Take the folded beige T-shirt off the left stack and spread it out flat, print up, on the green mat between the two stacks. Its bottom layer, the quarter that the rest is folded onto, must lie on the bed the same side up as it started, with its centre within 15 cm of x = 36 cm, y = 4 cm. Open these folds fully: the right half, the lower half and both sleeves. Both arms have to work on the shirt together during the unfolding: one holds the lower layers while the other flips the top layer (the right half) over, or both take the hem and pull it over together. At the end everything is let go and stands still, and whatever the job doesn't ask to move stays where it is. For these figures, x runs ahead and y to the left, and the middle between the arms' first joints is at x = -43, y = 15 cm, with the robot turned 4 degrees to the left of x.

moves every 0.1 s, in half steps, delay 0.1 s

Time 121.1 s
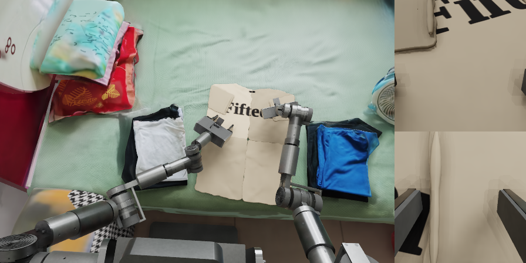C564 R596793420516585550596475513050e580745303 L534795405549554569581501442080e431747305

R504504498
R506504498
R506502498
R506502498
R508502498
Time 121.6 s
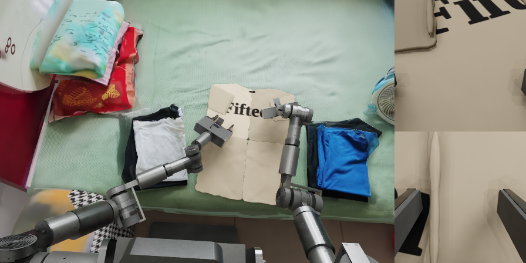C564 R596793420515585551596475513050e581746303 L534795405549554569581501442080e431747305

R508502498
R508502498
R508502498
R508502500
R508502498
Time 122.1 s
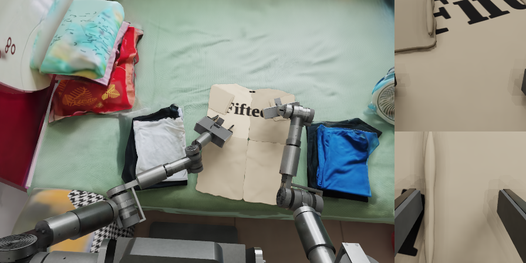C564 R597793420515585551596475512050e581746303 L534795405549553569581501442080e431747305

R508502498
R508502498
R506502498
R504502500
R504502500
R504502498
R504502498
R504502500
R504502500
R504502498
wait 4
R506500500
R508498500 L500504500
R508494498
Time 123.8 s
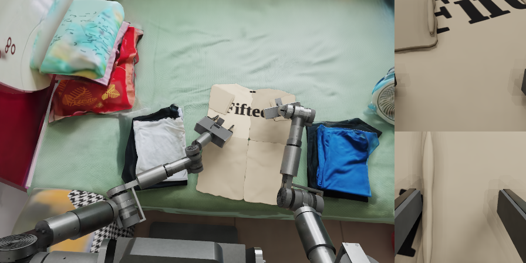C564 R598793420515585551596475512050e582746303 L534795404549553569581500442080e431747305

R508492498
R508490500
R510486500
R512480499
R514478499
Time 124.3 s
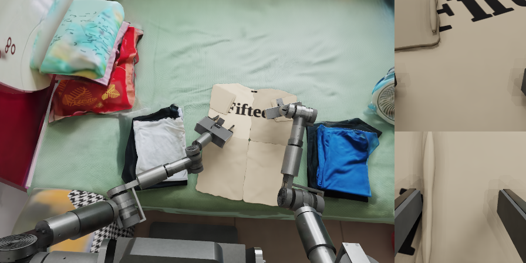C564 R599792418515586550596476513050e582746303 L535795404549553569581500441080e432747305

R516476499
R518472499
R514480501
R516482499
R518478497
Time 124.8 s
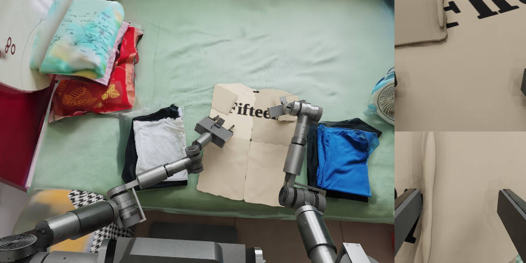C564 R601787418515586549596476513050e583745304 L535795404549553569581500441080e432747305

R518480499
R520480499
R524478499
R526478499
R526478499
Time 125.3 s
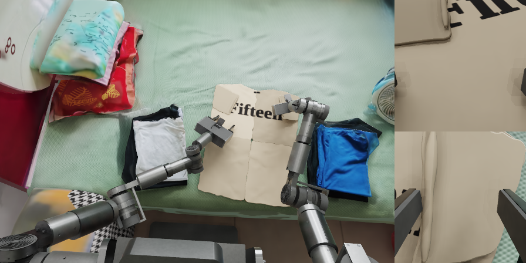C564 R605781418514585550596476513050e585744305 L535795404550553569581500441080e432747305

R526480497 L496502500
R528480497 L496502500
R522488497 L496504500
R522490497
R526488495
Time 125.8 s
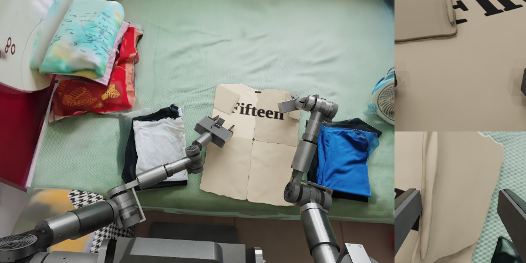C564 R610775417515585551596476513050e588742306 L535795404549553569581500441080e432747305

R530484495
R522490497
R524494497
R530494495
R532490494
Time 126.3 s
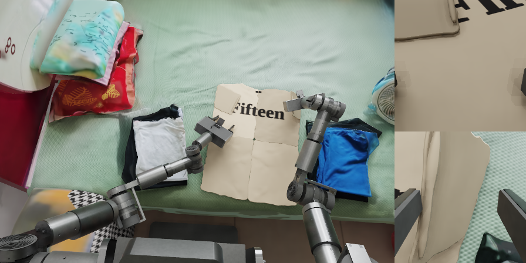C564 R615772417514585551596476513050e590741307 L535795404549553569581500441080e432747305

R526494495
R528498495
R532498494
R534500494 L498504500
R532502494
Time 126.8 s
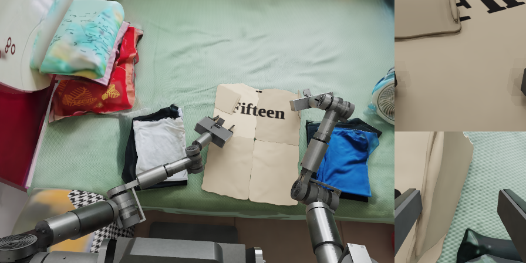C564 R621768416515584552596475512050e594741308 L535795404549553569581500442080e432747305

R532506494
R534510496
R536512496
R530514497
R528520497
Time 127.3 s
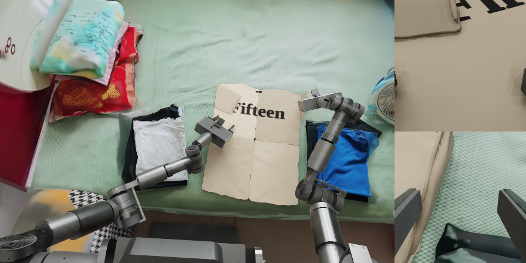C564 R629767415516584552596475512050e598740308 L535795404549553569581500442080e432747305

R528522497
R530526497
R524526497
R520528497
R520530497
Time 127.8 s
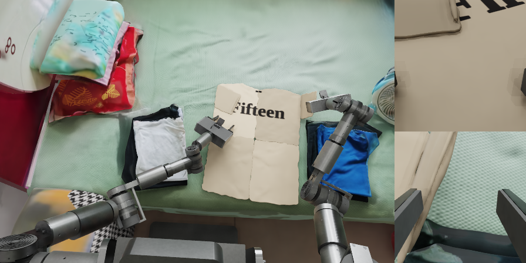C564 R638768414517583552596473511049e602740307 L534795404549553569581500442080e432747305

R520532497
R512526497
R512522493
R522512495
R518510497
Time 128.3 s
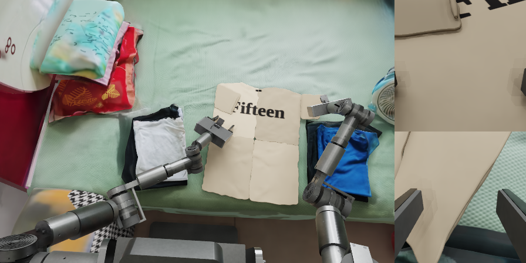C564 R641775412516585550596475513049e604742305 L534795404549554569581500442080e432747305

R516496497
R518486497
R518482497
R512486497
R506484500
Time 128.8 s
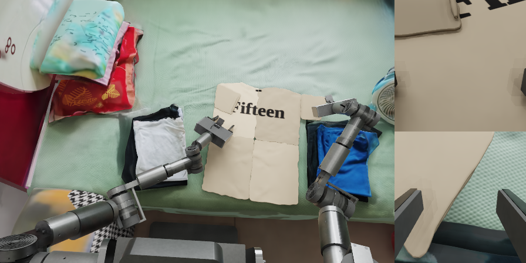C564 R646774412516585550596474513049e607741305 L534795404549554569581500442080e432747305

R500482502
R498482502
R496484500
R496486500
R498486502
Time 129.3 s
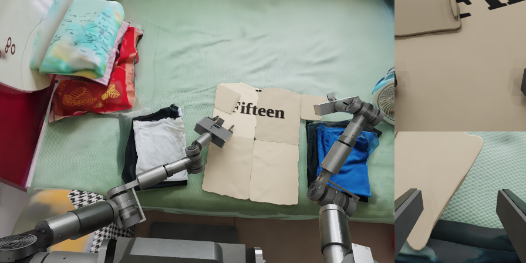C564 R646770412516585550596475512049e607739307 L534795404549554569581500442080e432747305

R498488502
R498488502
R498490500
R498490500
R498492502
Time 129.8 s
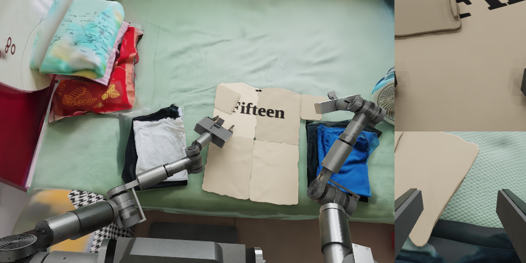C564 R645767412516585550596475513049e607738307 L534795404549554569581500442080e432747305

R498494502
R498494500
R498494500
R500494500
R500496500
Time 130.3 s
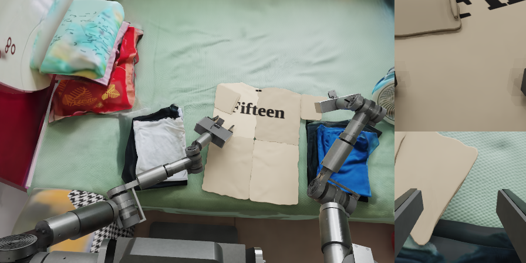C564 R645765412516585550596475513049e607738308 L534795404549554569581500442080e432747305

R500494500
R498494500
R498494502
R498494502
R500494500
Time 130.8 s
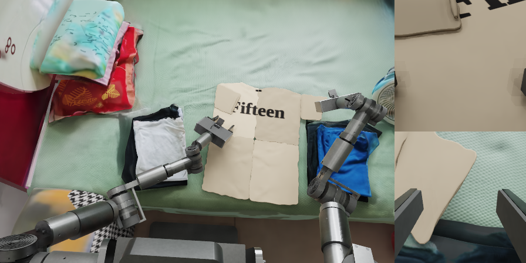C564 R645764412516585550596474513049e607737308 L534795404549554569581500442080e432747305

R500496500
R498496500
R500496500
hold
hold
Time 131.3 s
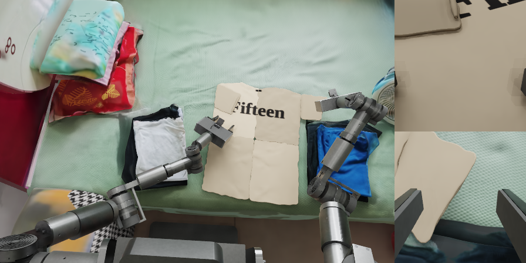C564 R645763412516585550596474513049e607737309 L534795404549554569581500442080e432747305

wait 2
R494500502e498498502
R480504509500504504500e492498504
R461510520500506508500e484496507
R439514529502508508500e474498507
R422518534504510510500e466500508
R406522537505512514500e462498508
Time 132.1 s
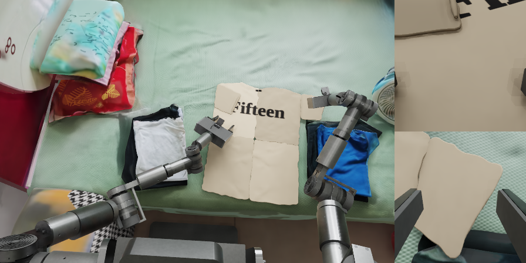C564 R635765416514585550598480507049e603736310 L534795404549554569581500442080e432747305

R392524539503514516500e458496510
R380524540503514518500e452494510
R372524536505514518500e448494509
R365524533505516518500e446496505
R359526529505516520500e446492505
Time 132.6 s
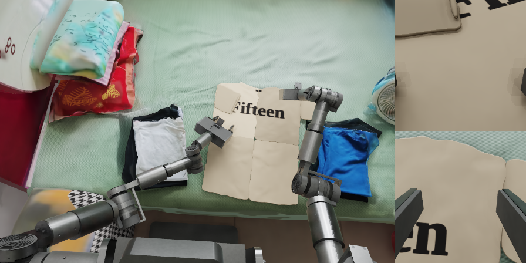C564 R606772426509585552599496490049e591735312 L534795404549554569581500442080e432747305

R359524525505516520500e446492505
R361522517503516520500e446490505
R364520513503514518500e448488503
R372518508503514516500e450490500
R384516502503512516500e456490500
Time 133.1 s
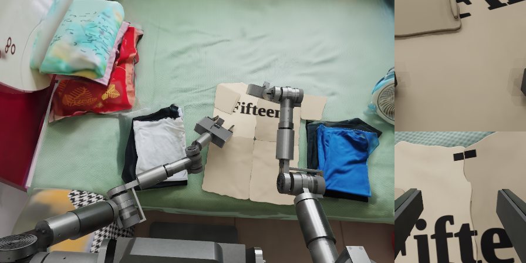C564 R570778432502584555595515473049e578733313 L534795404549554569581500442080e432747305

R396512499503510514500e460492498
R414512496501510512500e466490500
R428508496500508510500e472492499
R448506499500506508500e480494499
R470502499e488496499
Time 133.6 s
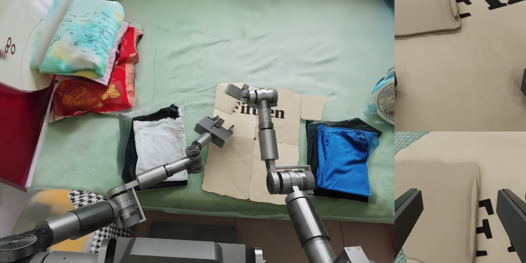C564 R547781432498583556589527464049e569731313 L534795404549554569581500442080e432747305

R490500499e496500498
hold
hold
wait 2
R498510496500502500500
R498522490500506500500
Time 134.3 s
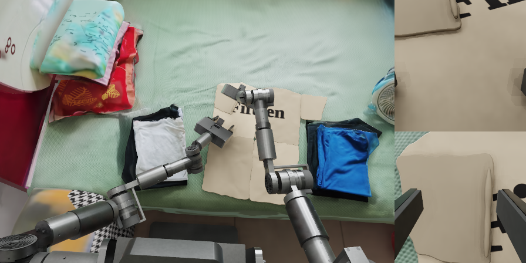C564 R545781432498583556589528463049e568731312 L534795404549554569581500442080e432747305

R495526488500506500500 L498502500
R495526488500504500500 L498504500
R496524490500504500500
R498520490
R498518494
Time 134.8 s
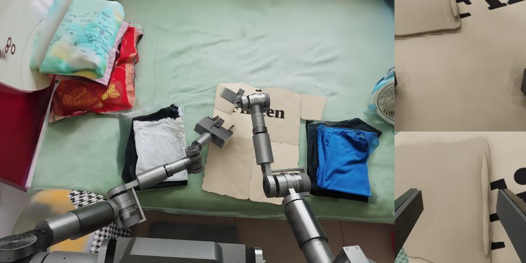C564 R544787430500583556587528459049e567734310 L534795404549553569581500442080e432747305

R498518498
R498516498
R498514500
R498514500
R498510500
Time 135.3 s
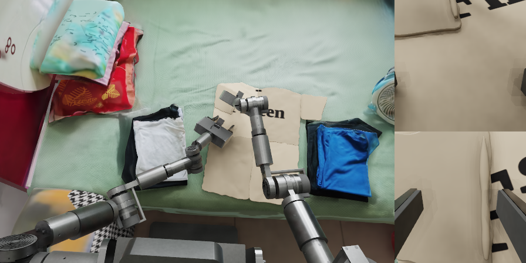C564 R543791429500582557587528459049e566735309 L534795404549553569581500442080e432747305

R498508498
R498508500
R498508500
R496508500
R496508500
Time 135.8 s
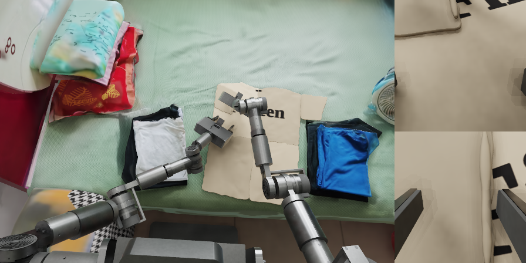C564 R543793429500583556587528459049e566735309 L534795404549553569581500442080e432747305

R498506498
R496504500
R494502500
R496500498
R494500500
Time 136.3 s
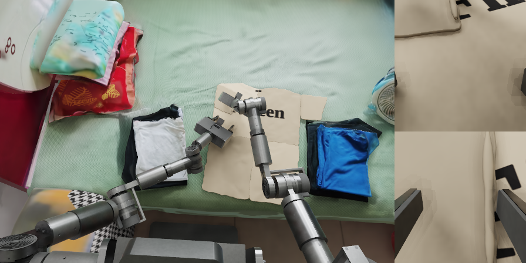C564 R543793430501582557587527459049e566734310 L534795404549553569581500442080e432747305

R494502500
R494500500
R492500500
R492502500
R492502500
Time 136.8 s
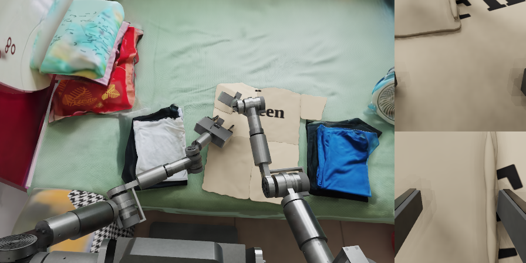C564 R542793430501582557587527459050e566733310 L534795405549553569581500442080e432747305

R492500498
R492500498
R492502498
R494502498
R496502498
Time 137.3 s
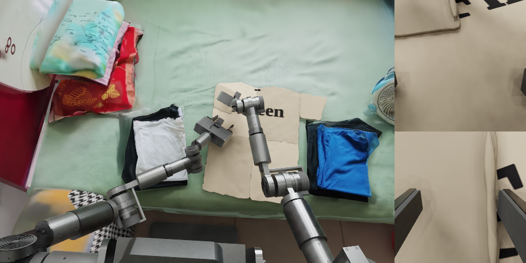C564 R541793431501582557587527459050e565732311 L534795405549553569582500442080e431747305

R496502498
R494502498
R496502498
R496500498
R496500498
R496502496
R496502498
R496502498e508500504
R494502498
hold
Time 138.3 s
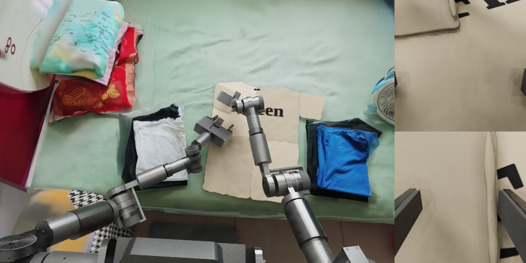C564 R541793431501582557587527459050e566733311 L533795405549554569582500442080e431747305

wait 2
R496498498
R494496498
R492494500
R492492500
R490488500
R488486501
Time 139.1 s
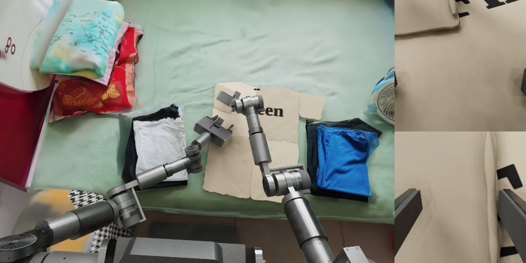C564 R541792431502582557587527459050e566732311 L533795405549554569582500442080e431747305

R486480501
R484478501
R482474501502502506500
R480474501502502508500
R484484501502500506500
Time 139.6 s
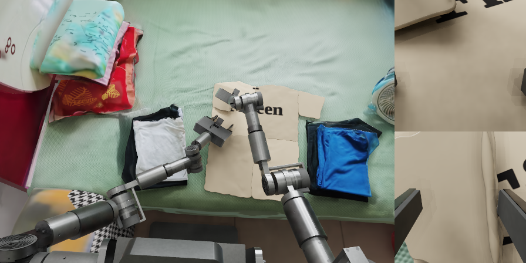C564 R539787431501582557587528459050e565731312 L533795405548554569582500443080e431747305

R486482501502500506500
R482478499502500508500
R482482499502500508500
R480482501502502508500
R478480501500502508500
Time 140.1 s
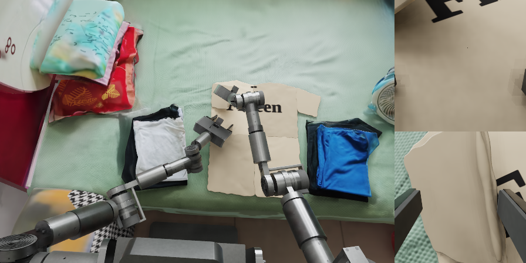C564 R536781432497580560585534459050e564731311 L533795405548554569582501443081e431747305

R478480501502500508500
R476480501502500508500
R474482501502500508500
R474480501502500508500
R482488499500502506500
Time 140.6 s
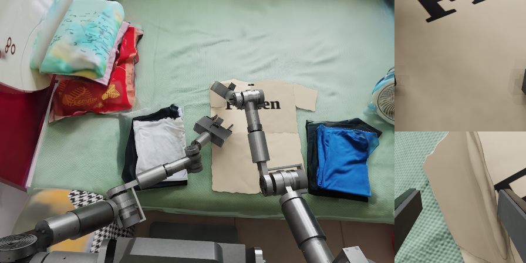C564 R530776433492578561583540460050e563731311 L533795405548554569582501443081e431747305

R480490501502502508500
R474486501502500508500e504500502
R474486501502500508500e504498504
R486492503 L502504498
R484496503500500506500
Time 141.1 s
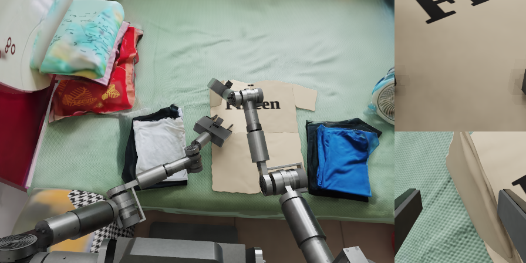C564 R525771433487576563580546461050e563730311 L533795405548554569582501443081e431747305

R476492503502500508500 L500504498
R472492503502502508500 L500504498
R478496501 L500504498
R478498503502500506500 L500504496
R474498505502500508500 L500504496
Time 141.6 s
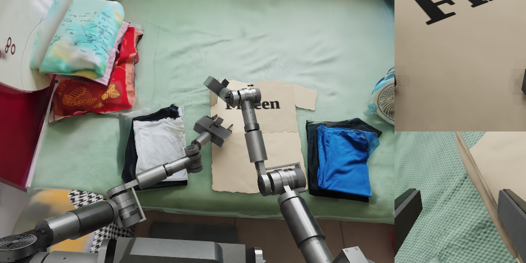C564 R519768434483574565576552462050e561730311 L533795406548553570582501443081e431747305

R472500503502500508500 L502504498
R478502503500500506500 L502504498
R480504501500500506500 L500504496
R474498505504500508500
R470500503502500508500
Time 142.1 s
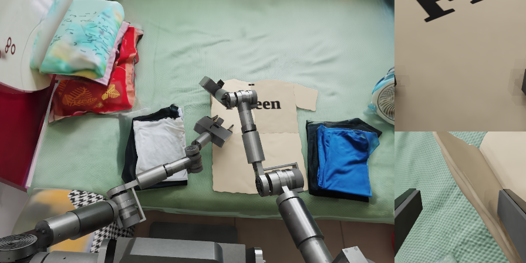C564 R513769435478571566573557463050e560729311 L534795405549553569581501442081e431747305

R480500501500502506500
R480502503
R474506503502500504500e500494504
R472506503e500494504
R480506503502500502500
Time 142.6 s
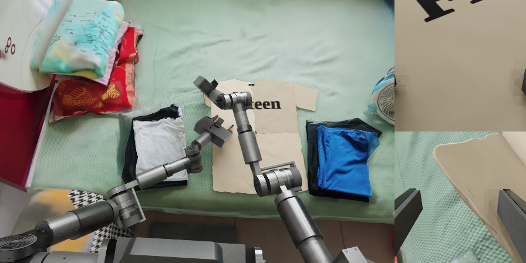C564 R506770435474569568569562463050e558728311 L534795405549553569581501442081e431747305

R480508503
R476512503
R474512503
R482506501
R482506501
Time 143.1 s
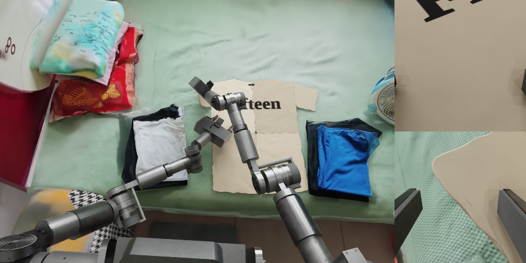C564 R501772437474568568568563463050e556725312 L534795405549553569581501442081e431747305

R478510505
R480508503
R484492501
R482482503
R480478505
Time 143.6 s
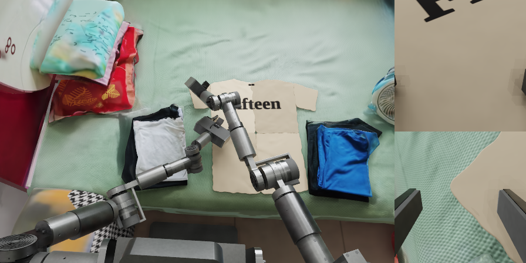C564 R496773437474568568568563463050e553720313 L534795405549553569581501442081e431747305

R488484503
R494482498
R502476498
R504472500
R506470502
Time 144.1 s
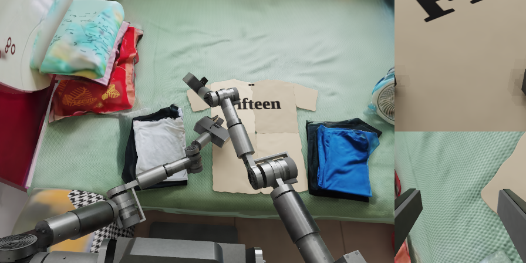C564 R495766438474568569568563463050e552717314 L534795405549553569581501442081e431747305

R506474500
R506474500
R504474500
R502486500
hold
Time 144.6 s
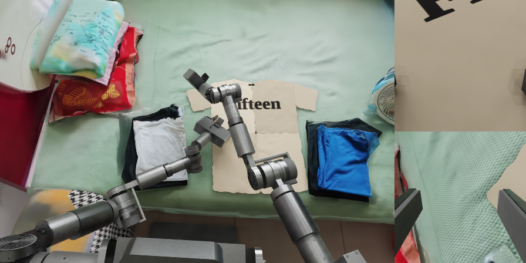C564 R496760438474568569568564463050e551717314 L534795405549553569581501442081e431747305

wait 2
L498502500
L494502500500502500500
L492502500
L490504500500502500500
L492502500
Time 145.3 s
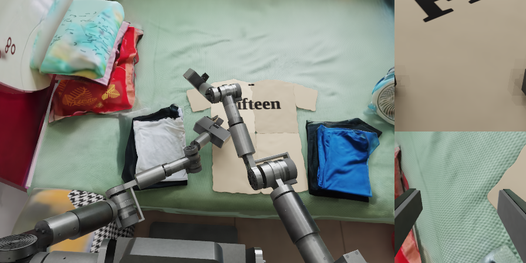C564 R496760438474568569568564463050e551717314 L533795404550553568580501440081e430747305

L492502502500502500500
L492504500
L492504500500502500500
L492502502
L492502502498502500500
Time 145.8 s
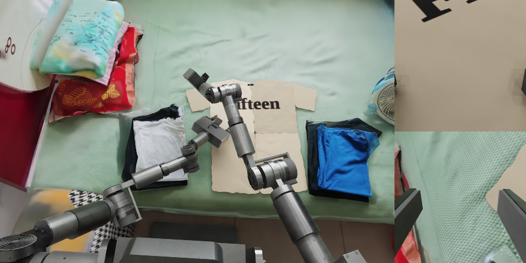C564 R496760438474568569568564463050e551717314 L532795404552553567579500439081e427748306

L492502500
L492502502
L492504502500502502500
L492504502
L492502502500502500500e496508494
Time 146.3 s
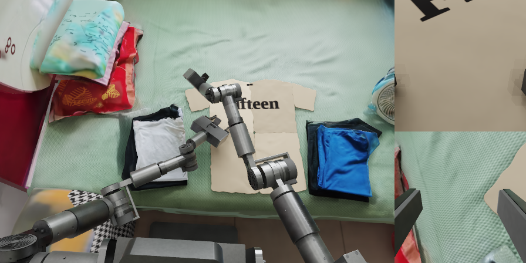C564 R496760438474568569568564463050e551717314 L531795404553553566578500437080e425748307

L492502500e498508492
L496504500
hold
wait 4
L498490500
L498478500
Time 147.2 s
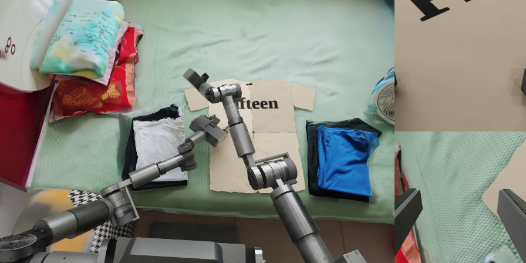C564 R496760438474568569568564463050e551717314 L530795405553554565577500436080e425749306

L498472500
L500468502
L502468502
L502480502
L500480498
